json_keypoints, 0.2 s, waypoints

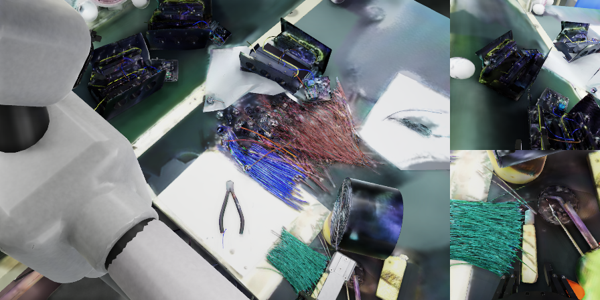R 222 -422 15, 48 7 -88, 15 -99 0, 33. L 343 463 145, 70 -33 -63, -26 -94 21, 30. Camera -32 -374 973, 37 33 -87, 67 -74 0
{"right": {"points": [164.7, -431.2, 119.7, 217.9, -395.9, 14.7, 226.2, -448.5, 14.7]}, "left": {"points": [259.1, 502.5, 221.0, 336.9, 439.5, 150.4, 349.6, 486.4, 140.0]}}

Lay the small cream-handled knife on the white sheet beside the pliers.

{"right": {"points": [165.3, -429.5, 115.2, 221.7, -410.1, 10.6, 225.0, -429.8, 10.6]}, "left": {"points": [259.3, 502.3, 221.1, 337.1, 439.2, 150.5, 349.9, 486.3, 140.1]}}
